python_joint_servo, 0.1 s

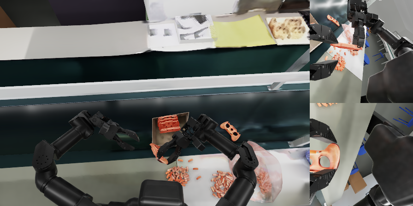R joints -70 -43 84 -88 -45 -62 86, 260 -19 263, -67 61 -42, 16 67 72, 68. L joints -96 66 -113 -94 57 -45 -72, 333 133 276, -34 -87 -37, -74 49 -47, 45. Camera 61 22 1287, 46 2 -89, 7 -100 1
right.servo_j([-1.217, -0.754, 1.473, -1.544, -0.784, -1.085, 1.503])
right.gripper.move(0.068)
left.servo_j([-1.679, 1.159, -1.968, -1.648, 0.990, -0.786, -1.250])
left.gripper.move(0.045)

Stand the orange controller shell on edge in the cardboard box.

right.servo_j([-1.226, -0.631, 1.467, -1.502, -0.835, -1.163, 1.584])
right.gripper.move(0.050)
left.servo_j([-1.675, 1.156, -1.971, -1.662, 0.974, -0.781, -1.229])
left.gripper.move(0.044)
